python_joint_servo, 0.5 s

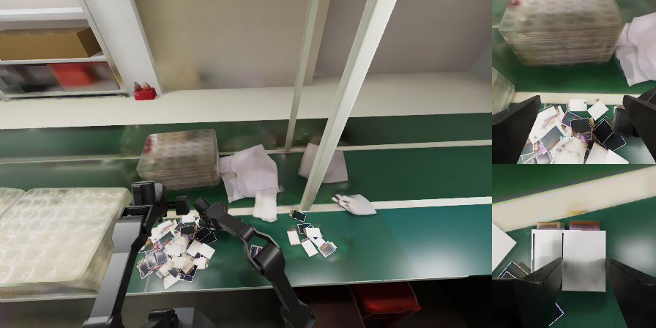R joints 42 122 94 -48 20 54, 375 48 44, 38 -11 -92, -24 -97 1, 39. L joints 1 70 74 -45 -1 1, 352 232 280, 76 4 -65, 3 -100 -2, 86. Camera -62 -54 881, 70 -1 -71, -4 -100 -2
right.servo_j([0.741, 2.138, 1.635, -0.844, 0.340, 0.949])
right.gripper.move(0.039)
left.servo_j([0.020, 1.228, 1.298, -0.780, -0.019, 0.009])
left.gripper.move(0.086)

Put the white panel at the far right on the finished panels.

right.servo_j([0.804, 2.179, 1.685, -0.850, 0.348, 0.961])
right.gripper.move(0.033)
